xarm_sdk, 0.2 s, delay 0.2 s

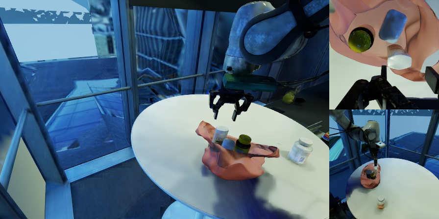R 582 82 168, 2 1 -100, 61 79 2, 61. Camera 273 532 458, 75 -47 -47, -52 -86 3
arm.set_servo_cartesian([582.5, 82.5, 168.2, 178.8, 0.8, 142.6])
arm.set_gripper_position(589)

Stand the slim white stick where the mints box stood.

arm.set_servo_cartesian([583.7, 80.3, 164.0, 179.8, -0.2, 144.8])
arm.set_gripper_position(583)
